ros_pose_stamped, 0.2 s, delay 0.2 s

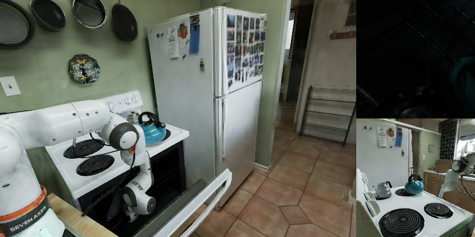R 367 223 22, -6 94 -34, 83 23 50, 30. Camera -76 -599 837, 78 51 -36, 52 -85 -8
pose: {position: {x: 0.3671, y: 0.2230, z: 0.0220}, orientation: {x: -0.373, y: -0.729, z: -0.494, w: 0.292}}
gripper: {position: 0.0298}

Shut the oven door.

pose: {position: {x: 0.3593, y: 0.1780, z: 0.0601}, orientation: {x: -0.373, y: -0.737, z: -0.485, w: 0.288}}
gripper: {position: 0.0296}
